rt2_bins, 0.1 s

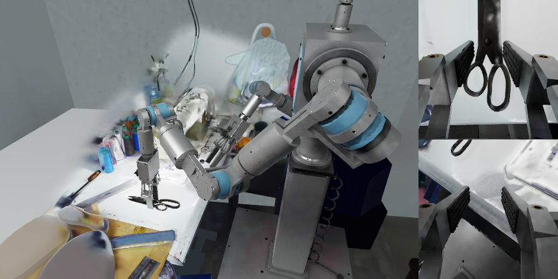R 371 22 98, 46 48 -75, 59 -79 -14, 41. L 541 220 26, 5 -3 -100, 1 -100 3, 36. Camera 123 890 754, 24 -82 -52, -96 -28 -1

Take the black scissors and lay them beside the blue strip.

0 128 128 128 128 128 128 139 128 128 127 127 128 127 119
